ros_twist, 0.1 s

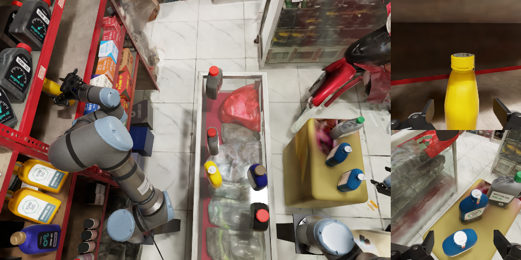R 256 -672 54, 49 41 -77, 64 -77 -1, 88. L 555 739 306, 25 95 -18, 97 -26 0, 88. Camera 20 2 1246, 34 11 -93, 5 -99 -10

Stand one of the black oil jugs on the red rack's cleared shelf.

right_twist: {linear: {x: 0.000, y: 0.000, z: 0.000}, angular: {x: 0.00, y: 0.00, z: 0.00}}
right_gripper: {position: 0.087}
left_twist: {linear: {x: -0.019, y: -0.064, z: 0.038}, angular: {x: 0.00, y: 0.00, z: 0.00}}
left_gripper: {position: 0.087}
